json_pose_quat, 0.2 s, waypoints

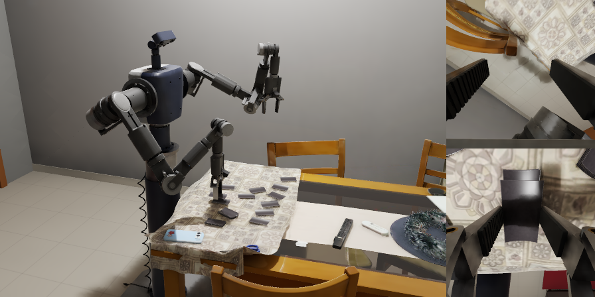R 353 -124 40, 0 0 -100, 2 -100 0, 46. L 462 382 309, -5 -1 -100, -67 -74 4, 75. Camera 950 -1673 869, -32 88 -34, 94 35 0
{"right": {"position": [0.353, -0.124, 0.040], "rotation": [0.002, -1.000, -0.012, 0.000], "gripper": 0.046}, "left": {"position": [0.462, 0.382, 0.309], "rotation": [0.015, 0.932, -0.360, -0.021], "gripper": 0.075}}

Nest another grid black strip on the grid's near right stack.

{"right": {"position": [0.357, -0.124, 0.038], "gripper": 0.043}}
